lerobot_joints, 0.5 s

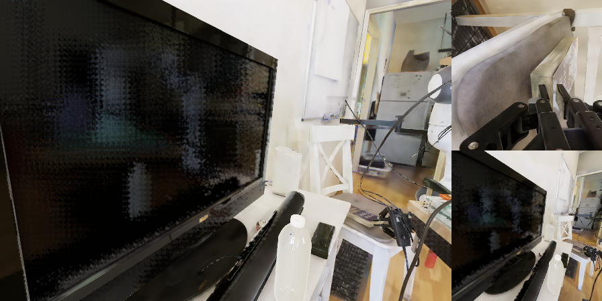R joints -94 82 -3 -94 143 120 -82, 594 25 -106, 75 44 -49, 43 23 87, 16. Camera -453 505 410, 95 22 -22, 23 -97 4
{"j1.pos": -94.2, "j2.pos": 81.6, "j3.pos": -3.2, "j4.pos": -94.0, "j5.pos": 142.5, "j6.pos": 119.7, "j7.pos": -81.9, "grip.pos": 18}

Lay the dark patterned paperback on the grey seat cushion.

{"j1.pos": -95.2, "j2.pos": 82.8, "j3.pos": -2.7, "j4.pos": -92.7, "j5.pos": 141.9, "j6.pos": 118.8, "j7.pos": -83.3, "grip.pos": 18}
